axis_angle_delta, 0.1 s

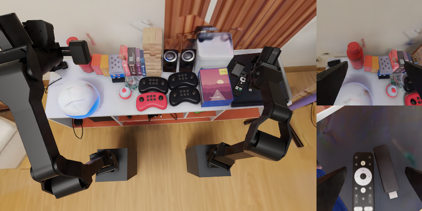R 353 -420 104, 39 -33 -86, -56 -83 6, 86. L 355 288 370, 78 -2 -63, -2 -100 0, 85. Camera 12 13 810, 31 -1 -95, -4 -100 -1

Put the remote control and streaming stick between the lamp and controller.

right position: 0.0 0.0 0.0; rotation: -0.41 -0.91 0.09 0.1
left position: 0.0 0.0 0.0
